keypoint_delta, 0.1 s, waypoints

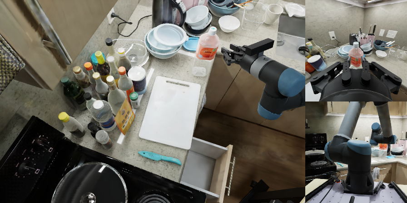R 303 604 556, -38 38 84, 91 -1 41, 35. Camera 901, -1 88 47, 100 1 0

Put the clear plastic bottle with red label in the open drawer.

R496497512492498497500498503
